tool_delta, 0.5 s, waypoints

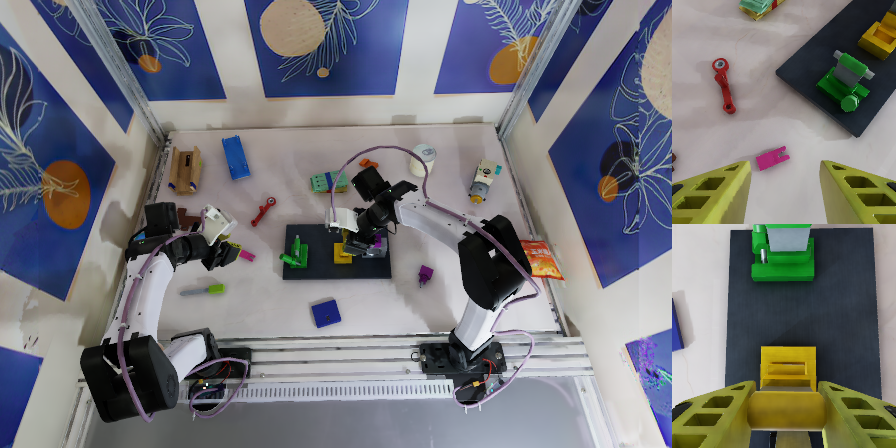R 9 852 448, -52 85 -1, 1 2 100, 35. L -273 805 424, 53 69 49, 68 0 -74, 41. Camera 949, -2 86 51, 100 2 0

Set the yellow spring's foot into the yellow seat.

R497501504499501500465 L500500500499500500501
